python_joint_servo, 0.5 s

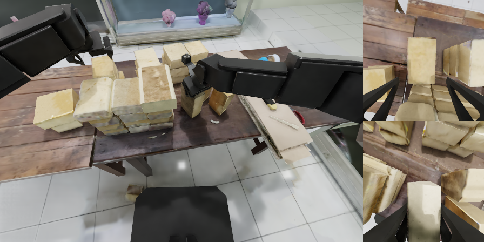R joints -64 23 89 -92 -73 -37 58, 601 -37 124, 31 20 -93, 54 -84 0, 48. L joints 65 -41 -68 79 70 53 -69, 689 328 205, 35 11 -93, 33 -95 1, 98. Torso joints 59. Base. Camera 215 25 545, 51 -3 -86, -2 -100 2
right.servo_j([-1.124, 0.407, 1.555, -1.600, -1.266, -0.641, 1.006])
right.gripper.move(0.048)
left.servo_j([1.136, -0.712, -1.191, 1.373, 1.229, 0.927, -1.212])
left.gripper.move(0.098)
torso.move(0.059)
base.move(0.000, 0.000, 0.000)

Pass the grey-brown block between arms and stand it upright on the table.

right.servo_j([-1.119, 0.407, 1.555, -1.598, -1.266, -0.648, 1.019])
right.gripper.move(0.070)
left.servo_j([1.136, -0.677, -1.184, 1.240, 1.239, 0.829, -1.143])
left.gripper.move(0.100)
